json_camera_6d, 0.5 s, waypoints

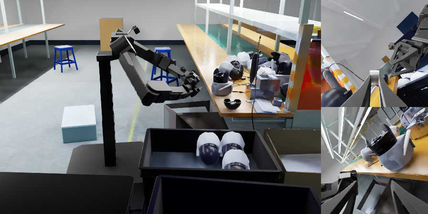R 242 -144 2006, 68 -32 66, 58 79 -21, 54. L 231 -213 2117, 12 -8 -99, -67 73 -14, 12. Base. Camera 658, 0 -94 -34
{"right": {"position": [0.242, -0.144, 2.006], "rotation": [0.448, -0.526, -0.723, 0.580, 0.786, -0.213], "gripper": 0.054}, "left": {"position": [0.231, -0.213, 2.117], "rotation": [-0.733, -0.679, -0.030, -0.670, 0.729, -0.142], "gripper": 0.012}, "base": [0.000, 0.000, 0.000]}

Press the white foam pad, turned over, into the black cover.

{"right": {"position": [0.278, -0.100, 1.930], "rotation": [0.323, -0.704, -0.633, 0.275, 0.710, -0.649], "gripper": 0.081}, "left": {"position": [0.206, -0.196, 2.153], "rotation": [-0.292, -0.956, 0.033, -0.904, 0.264, -0.337], "gripper": 0.005}, "base": [0.000, 0.000, -0.001]}
